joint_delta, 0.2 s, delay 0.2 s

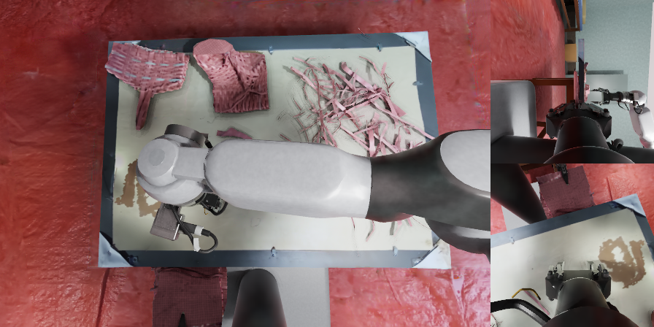R joints -2 85 -67 82 -19 -5 -75, 283 135 38, -18 6 -98, 26 96 1, 59. L joints 112 -83 -12 -52 -106 -9 85, 1 192 -24, 99 1 -12, 12 0 99, 4. Camera 300 1 698, 12 4 -99, 0 -100 -5

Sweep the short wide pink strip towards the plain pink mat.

R555504490414503597514496 L500500500500500500500496
